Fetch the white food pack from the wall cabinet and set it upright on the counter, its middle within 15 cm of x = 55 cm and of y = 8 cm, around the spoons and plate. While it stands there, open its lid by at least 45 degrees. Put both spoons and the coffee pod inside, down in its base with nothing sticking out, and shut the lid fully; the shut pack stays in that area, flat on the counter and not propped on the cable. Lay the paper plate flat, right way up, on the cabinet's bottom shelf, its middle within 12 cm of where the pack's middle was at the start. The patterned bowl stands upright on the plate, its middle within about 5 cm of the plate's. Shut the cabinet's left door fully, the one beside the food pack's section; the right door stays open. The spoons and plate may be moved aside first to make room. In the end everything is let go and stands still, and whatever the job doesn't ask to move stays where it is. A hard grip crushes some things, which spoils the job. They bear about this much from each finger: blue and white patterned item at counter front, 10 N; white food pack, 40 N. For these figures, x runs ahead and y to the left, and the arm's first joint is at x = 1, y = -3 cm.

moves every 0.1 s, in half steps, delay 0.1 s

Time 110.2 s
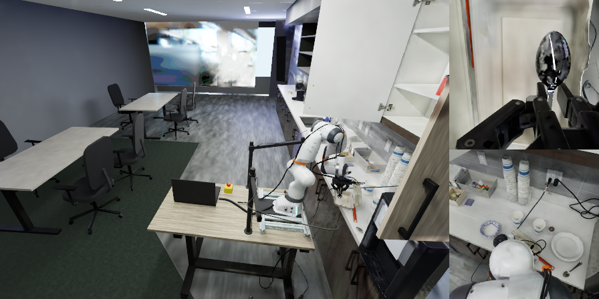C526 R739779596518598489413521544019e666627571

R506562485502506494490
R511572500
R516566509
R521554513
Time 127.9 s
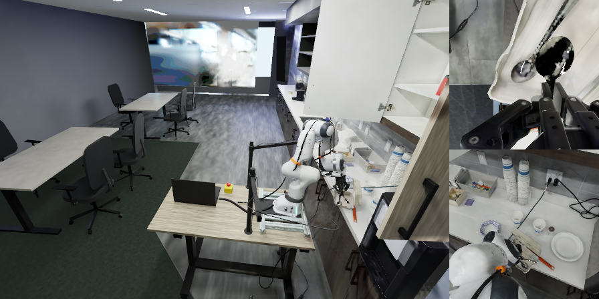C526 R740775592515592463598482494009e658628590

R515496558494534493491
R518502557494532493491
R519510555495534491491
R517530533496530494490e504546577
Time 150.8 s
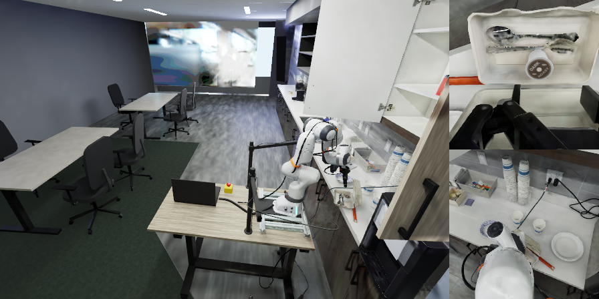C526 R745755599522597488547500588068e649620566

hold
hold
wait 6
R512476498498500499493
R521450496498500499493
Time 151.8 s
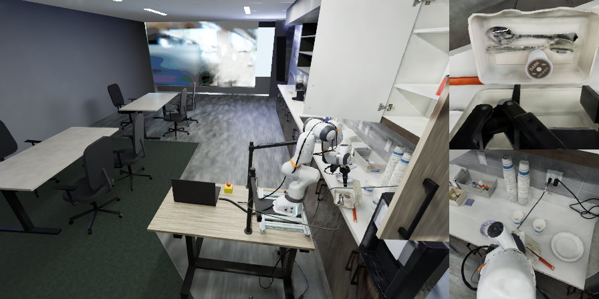C526 R745755599522597488548500588066e649620564

R541412490498500499483
R559384487501500498490
R574396476503498499491
R583422466
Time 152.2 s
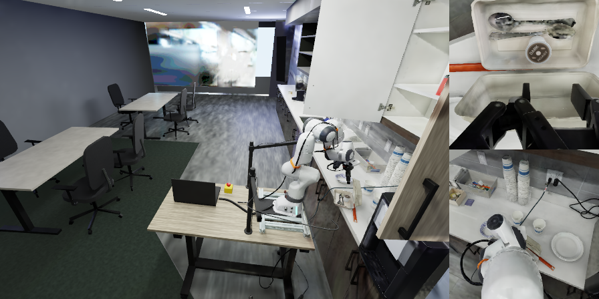C526 R752743597523596486549501587050e647619561

R583454460
R586480457
R593494456
R600504454
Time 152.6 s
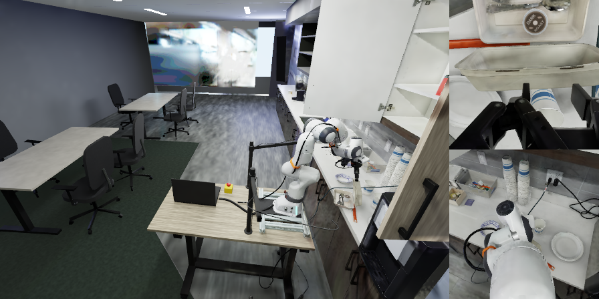C526 R762737590522597489549499587049e648620562

R582506468496496500500
R575532474494496498500
R571556479494496498500
R566566481
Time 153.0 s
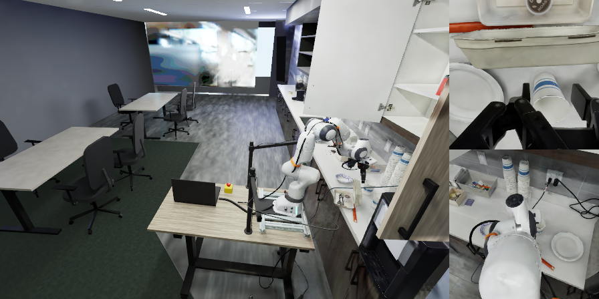C526 R770739586521597489549500587049e654622570

R551580486497496497500
R536590495497496497500e562538566
R525578502
R494554515
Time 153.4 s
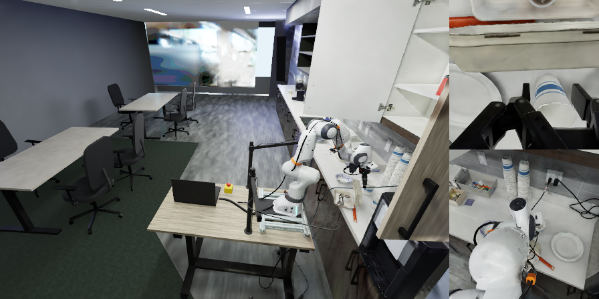C526 R773751584521597486549502587049e660625578

R466532530
R453516537504498495500
R435512545504498495500
R423510547506500496500
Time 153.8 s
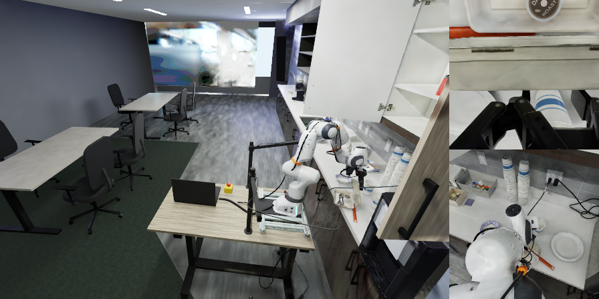C526 R768756588521597485548504588049e660626581

R423508542506500496500
R423518542508500497500
R423528540508500497500
R436528535508500497500
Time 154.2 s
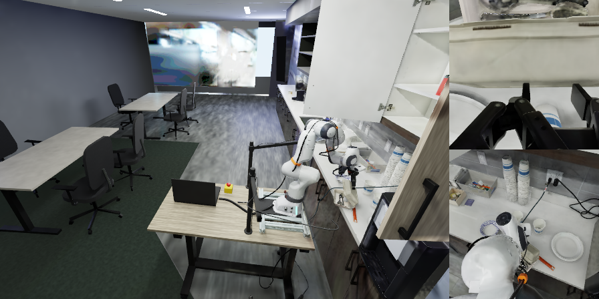C526 R757759595521597485548504588049e656624579

R442534531506500496500
R453534526506500496500
R467528519506500496500
R474528516506500496500
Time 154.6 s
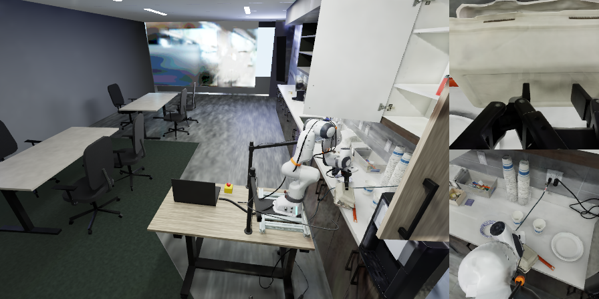C526 R748765599521597486547503588049e655624579

R483528510
R487528510
R494524509
R496522509
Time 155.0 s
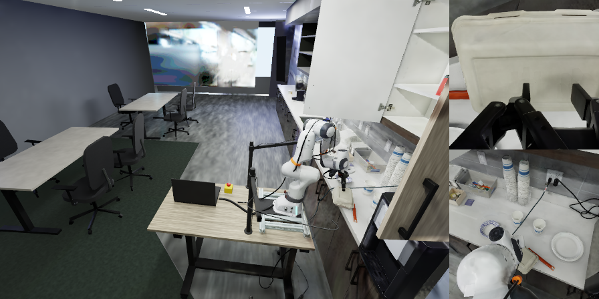C526 R745768600521597487547502588049e655624580

R498520510
R497520512
R497522512
R496522511
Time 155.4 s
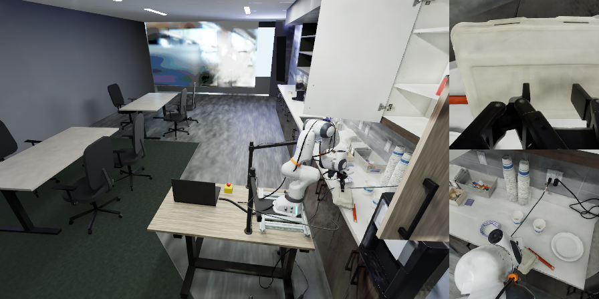C526 R744770600521597486547502588049e656624582

R496522511
R498518510
R503512510
R505508509
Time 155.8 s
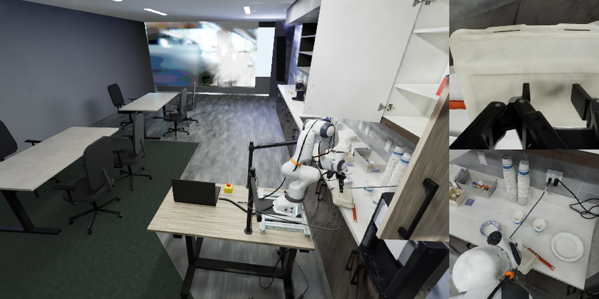C526 R742772601521597486547502588049e656625584

R506506507
R506506507
R506506507
R505506504
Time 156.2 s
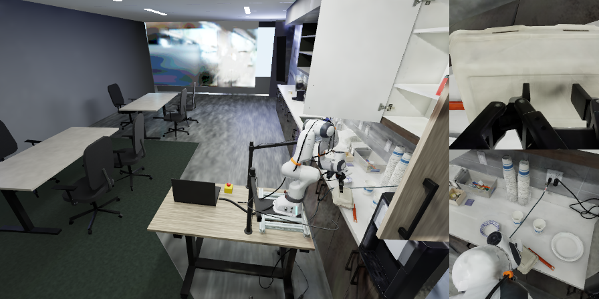C526 R743772602522597487547501588049e656625584

R504506501
hold
hold
hold
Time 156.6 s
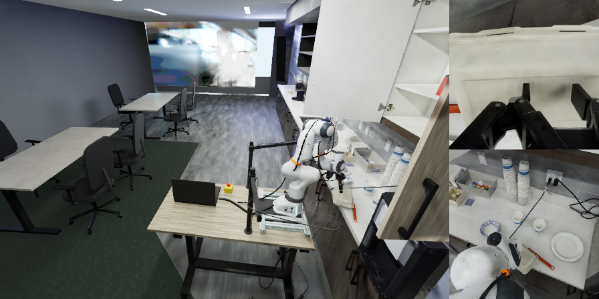C526 R743773602523597487548500588049e657626586

hold
hold
hold
hold
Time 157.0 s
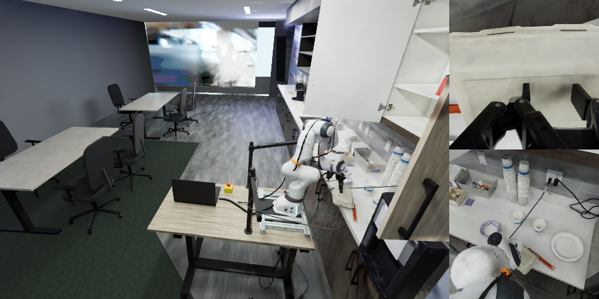C526 R743773602523597487548500588049e657626586

hold
hold
hold
R499478502
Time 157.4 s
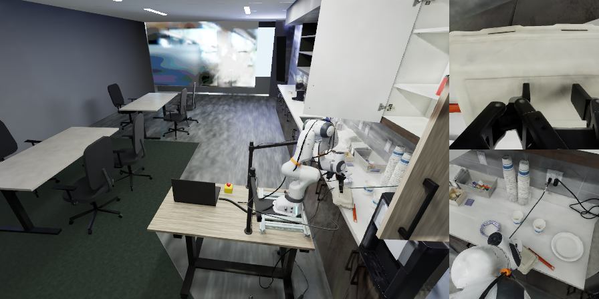C526 R743773602523597487548500588049e656625584

R499460502
R500438496497496501500
R496422488493494501500
R494430467487486501500
R492444451481480499500
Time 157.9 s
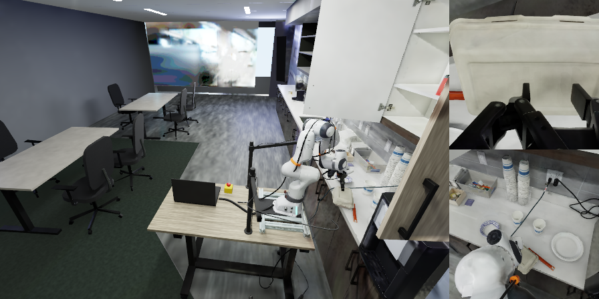C526 R745765601524596486542502591049e654623578

R489464435475472498492
R487480426470468499492
R484490422468466498489
R485492420467464497500
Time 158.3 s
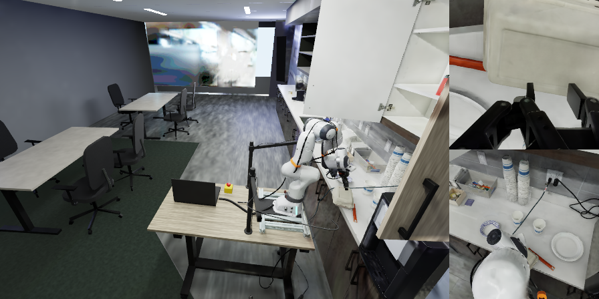C526 R745761591528593478525515596041e651621569

R487492419467464495492
R491490416469464496500
R495492416469464496493
R497494417469464496500
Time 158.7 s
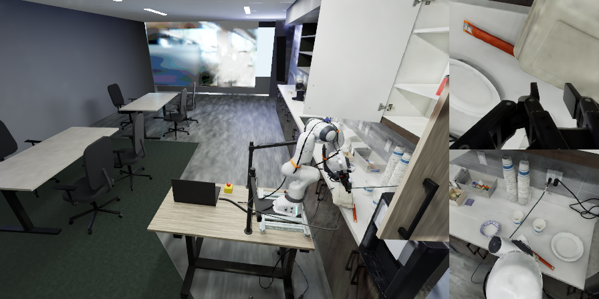C526 R745760580535588469505531595033e650620564

R501502416468462498492
R503508417468460500500
R510518418467460502500
R514526417466458504500
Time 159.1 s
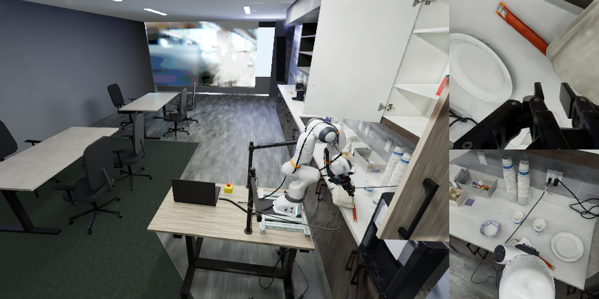C526 R745761569543583464486545588025e651620562

R520538418467458506500
R527546418465456505500
R536554417465456507500
R546560417465458507500
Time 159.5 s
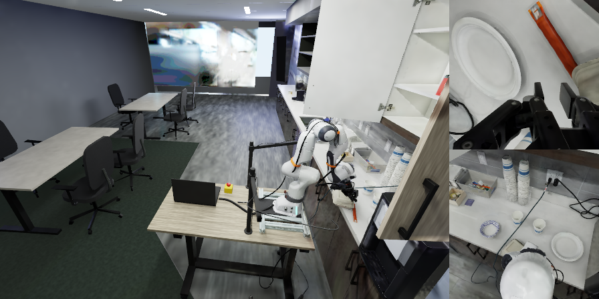C526 R746765559548580463468555577025e654622567

R548562423465462505500e599562607
R548562433470468505500e595562586
R542556448474472505500
R532540468483482504500
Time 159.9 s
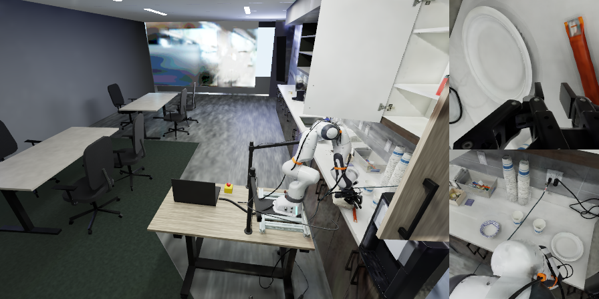C526 R750774548553575460451566557025e666628578

R530532473488486502500
R529524477491486501500
R529522477491486501500
R527518476494488500500
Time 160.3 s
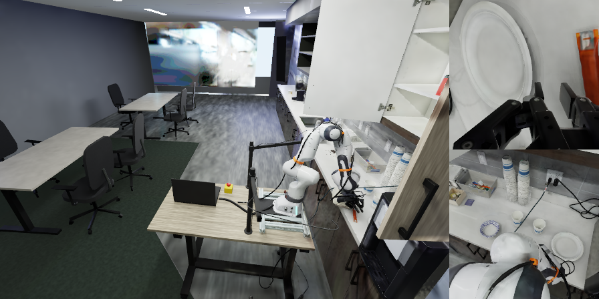C526 R752778544554574459445567549025e672632582

R526516478494490500500
R525514480494492498500
R523514481494492498500
R523514481494492498500
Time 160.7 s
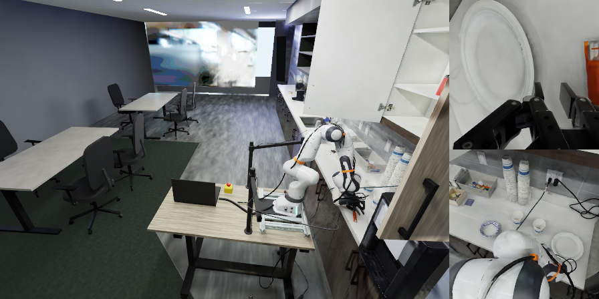C526 R753780542554574460441568544025e675634582

R523510486495494496500
R522504487496496494500
R521502491498498495500
R520500493499498493500
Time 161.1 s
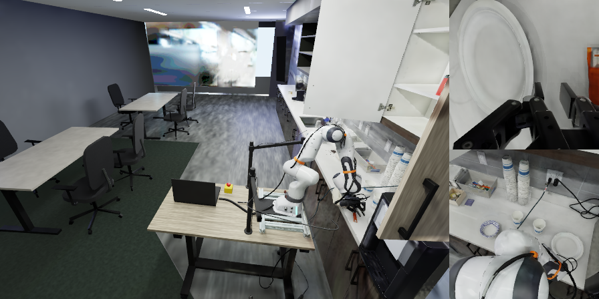C526 R754782541554574460439568542025e676635583

R519498495499498493500
R517498494499498493500
R515498495
R510500497
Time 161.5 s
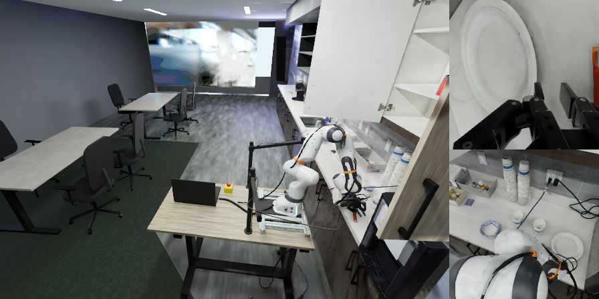C526 R756782540556572460440569541025e677636583

R505500498
hold
hold
hold
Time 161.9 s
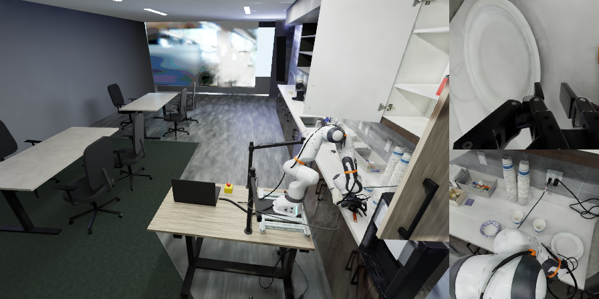C526 R756782540557572460441570541025e678637584

hold
R509510495
R520522487
R528532479
R534540470
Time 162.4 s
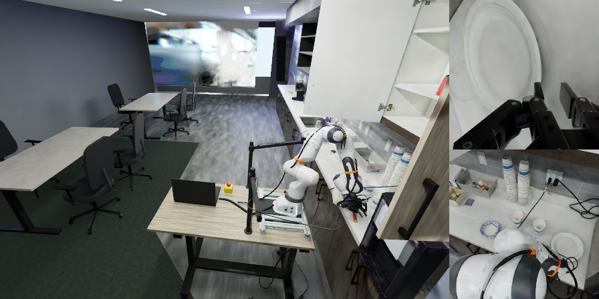C526 R758783539558571460441570540025e680638584

R534536470
R533530472
R531522478e533522477
R530518480e528518473
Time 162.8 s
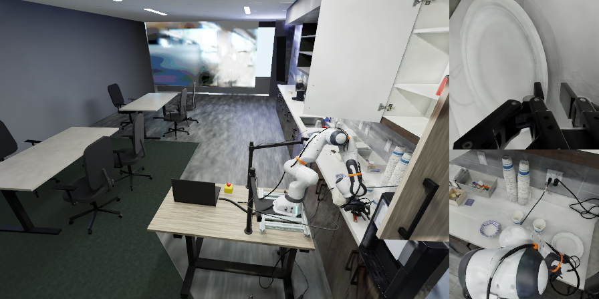C526 R763787535558571460442570540025e685642583

R528514479
R529510475
R520508482
R511506489
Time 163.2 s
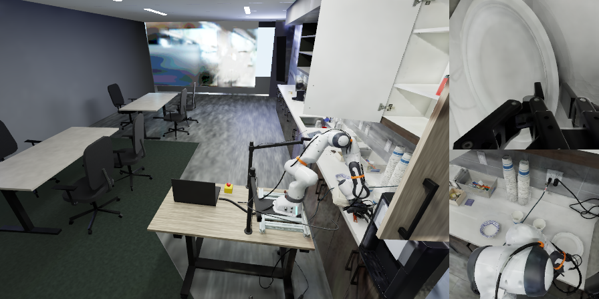C526 R767789533558571459443571541025e688645581

R503506497
hold
R498502499500498506475
R497502497500500506475
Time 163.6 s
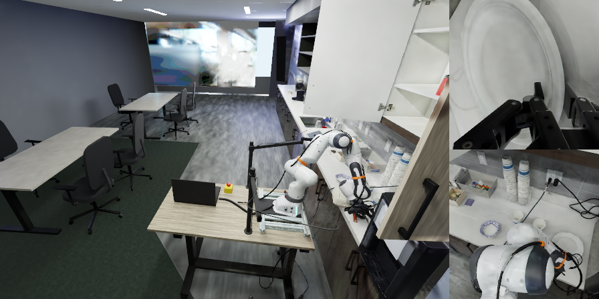C526 R768790532558571460443571541023e689645580

R497500497500500504477
R497500497500500504487
R496500499500500504488
R496502500501500503488
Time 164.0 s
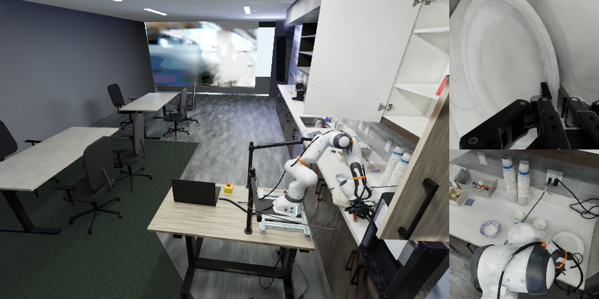C526 R768789532557571460441570541012e689646580

R496502500499502502488
R495502502
R495502502e499496493
R495502502e499496493
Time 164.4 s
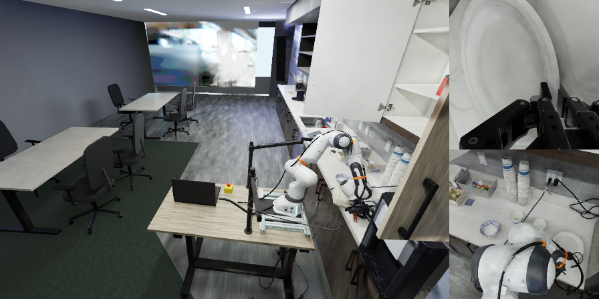C526 R768789532557572459441570540012e689646579

R494502500
R494490500501500498490
R494480500500500496490
R493460501497500492490
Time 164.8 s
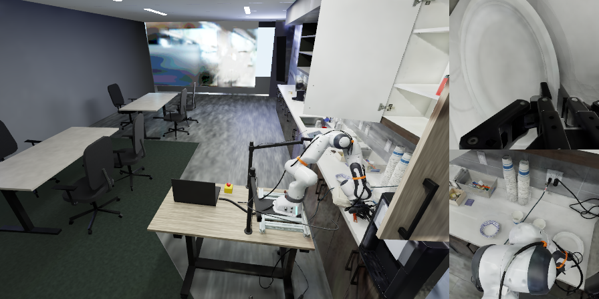C526 R768790532556572459441569541012e689645579

R490440503494500489490
R492420503493500486490
R497406503490498483490
R497420503492498484490
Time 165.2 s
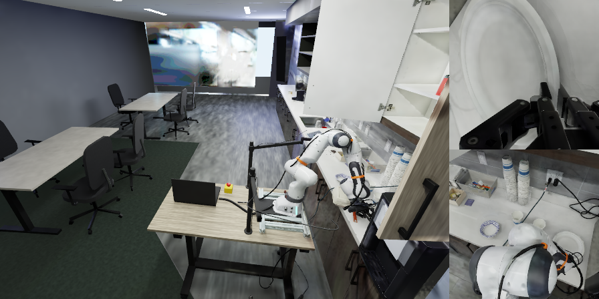C526 R767784532557570458442571540012e686642579

R497442503493498486490
R496462500496500490490
R499472497495500491490
R501476496495500491490
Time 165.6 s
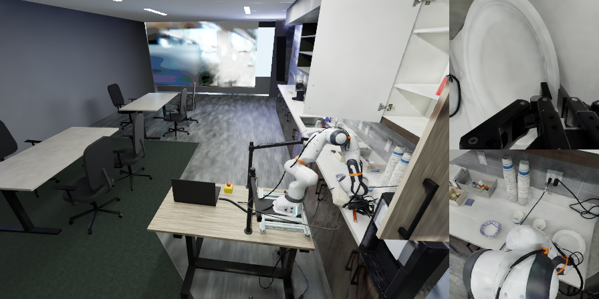C526 R766780533559569458444573539011e682638578

R503476497495500491490
R502478501496500494490
R501484503
R500490500
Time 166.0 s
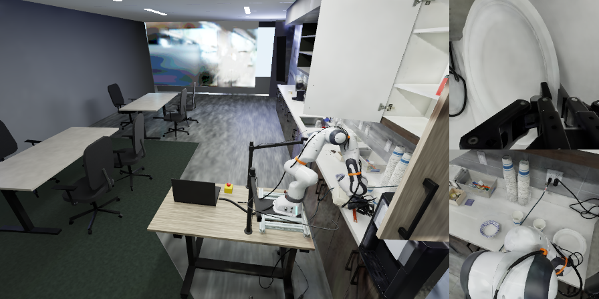C526 R767777533561566456446575538011e680637579

R501496498e496494490
hold
hold
R501504498
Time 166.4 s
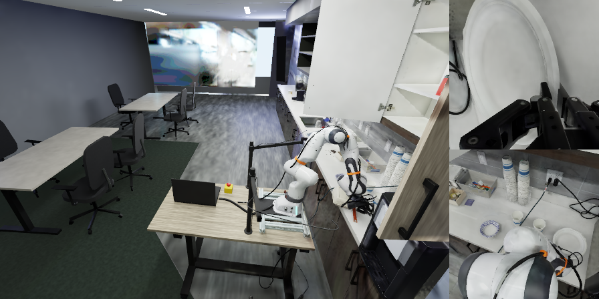C526 R767776533562565456446576537011e679636578

R503504499
R502504501
R504502501
R504500501
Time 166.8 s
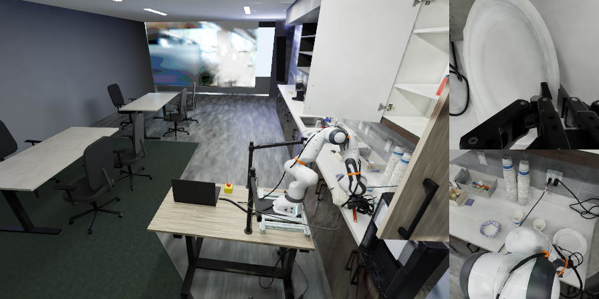C526 R766777532561566456446575538011e680636578

R504500501
R504500501
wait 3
R498478510499494497490
R494454521499488497490
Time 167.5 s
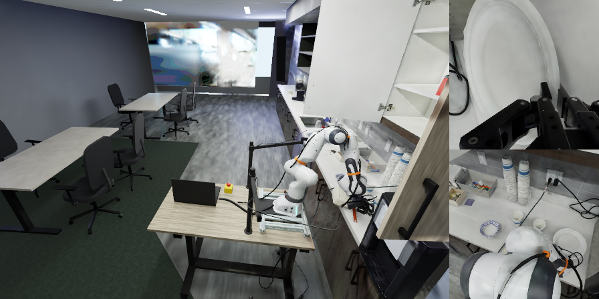C526 R767777533561566456446575537011e679635577

R482418538499482497490
R470386553500476496490
R457366563500472494490
R448360570502470494490
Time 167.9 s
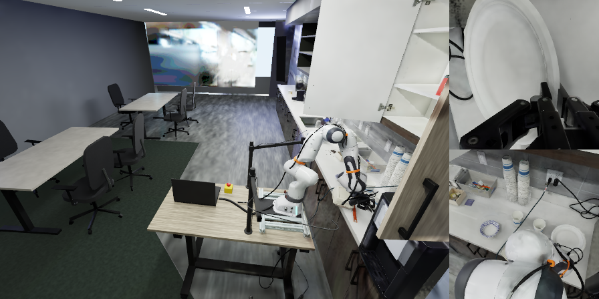C526 R768764538567563461444577530011e668629571

R442360569502470494490
R439362570502470494490
R439364570502470494490
R439366570503472493490
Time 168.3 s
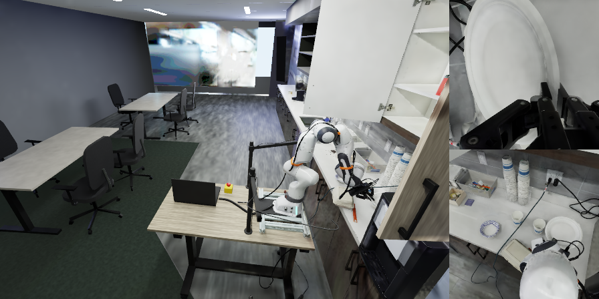C526 R764744547573562471442579521011e646620556

R441366567503476493490e319506403
R443368567500480494490e328516435
R444372568500486494490
R446378571500492496490
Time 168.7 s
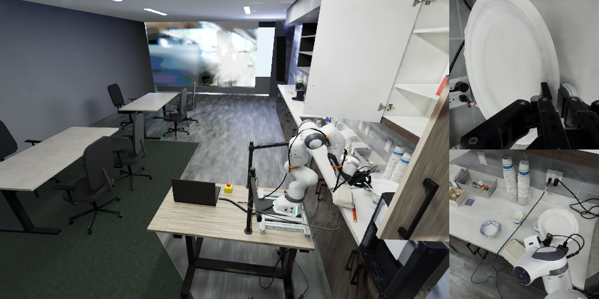C526 R759722556578558477443581515011e623620544

R446384571500498496490
R446388569498506495490
R447390567498514495490
R447392567498522495490
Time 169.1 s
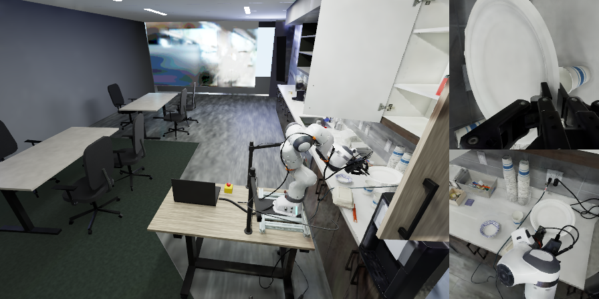C526 R754702567579555475446583515011e605624542

R451394569498526495490
R455394575498530495490
R464390578500532496490
R473386582500534494490
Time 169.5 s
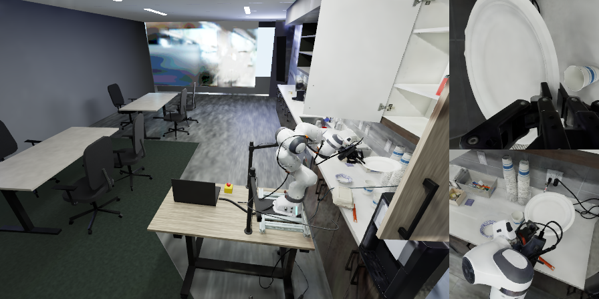C526 R745685575576552460452586520011e596628542

R481384585500534494490e542470545
R486384589500534494490e555462561
R491388591502536494490
R497390594502538494490
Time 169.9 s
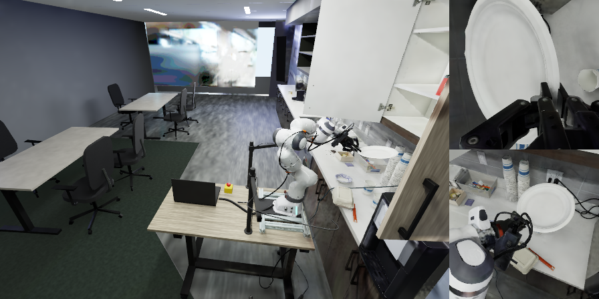C526 R738665584570547446460588525011e598626546

R507394589504536495490
R517396587504534495490
R533400578506526496490
R545402570508520497490
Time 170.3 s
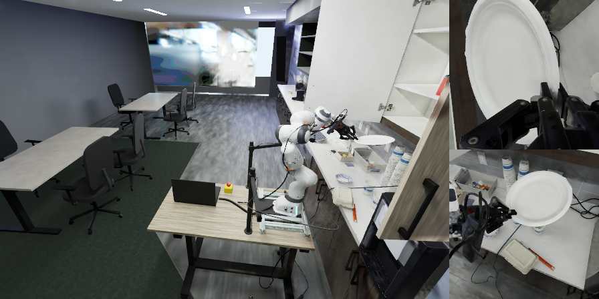C526 R734647594562544435466590528011e605622555

R560406559510510497490
R569408549509502499490
R582410537507492503490
R592410528506484502490
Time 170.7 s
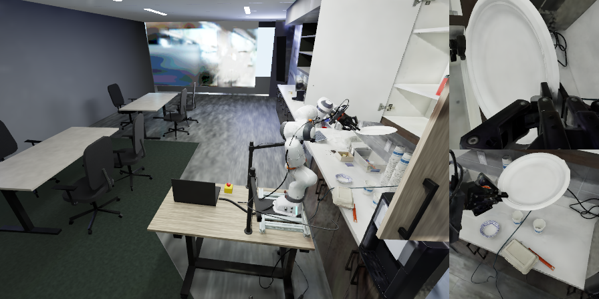C526 R740633599561546435467589531011e613620560

R609412518507474505490
R625416511507466503490
R633420506509460506490
R636426505509458506490
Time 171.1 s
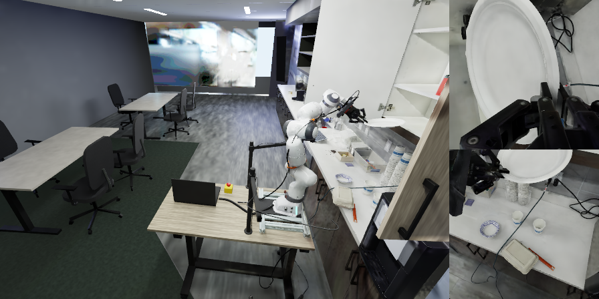C526 R752619599568548445460587527011e618619561

R631438507510462506490
R627450510510466506490
R605468517509474506490
R609480518507476505490
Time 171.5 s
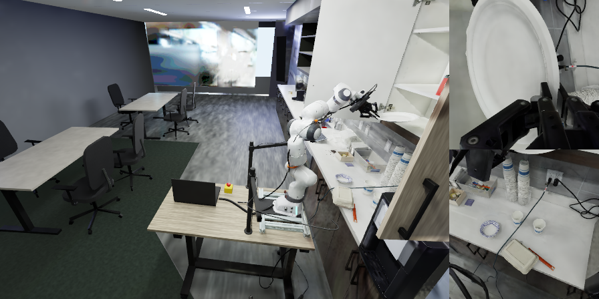C526 R766610596575553460452585522011e623618560

R614486518509476506490
R599492516507482503490
R606500510507484505490
R612508511507484505490
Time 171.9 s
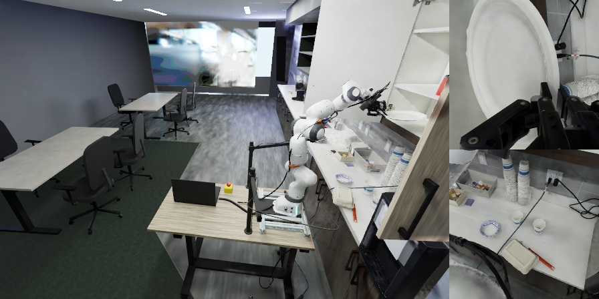C526 R776607595576556468447583519011e630618561

R598510514507488505490
R606518510507490505490
R611526508507492505490
R600524510506494502490
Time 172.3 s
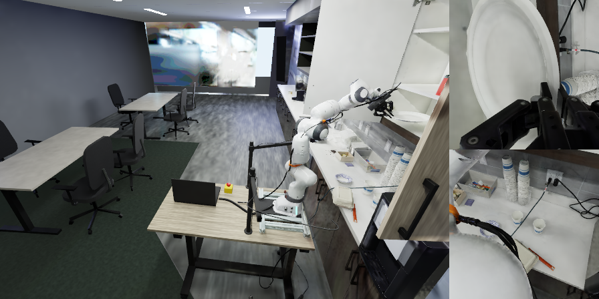C526 R786609594575560474442580517011e637618563

R607528507505494504490
R612532506505494504490
R600528508506494502490
R607532507506496502490
